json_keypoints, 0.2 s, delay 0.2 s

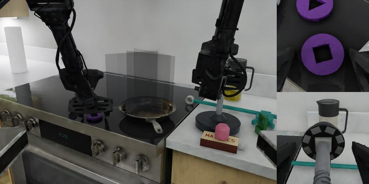R 471 -263 198, 90 -44 1, -44 -90 0, 77. L 546 173 16, 78 4 -62, 5 -100 0, 77. Camera -290 7 397, 94 0 -33, 0 -100 0
{"right": {"points": [363.2, -210.6, 197.2, 492.4, -219.8, 197.8, 449.5, -307.1, 198.1]}, "left": {"points": [452.6, 168.1, 90.6, 548.7, 124.5, 15.7, 543.6, 221.4, 15.7]}}

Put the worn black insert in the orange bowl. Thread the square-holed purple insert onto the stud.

{"right": {"points": [363.4, -210.1, 197.2, 485.6, -233.5, 197.8, 456.8, -292.2, 197.8]}, "left": {"points": [452.1, 166.6, 90.1, 547.9, 139.3, 15.7, 544.5, 203.9, 15.8]}}
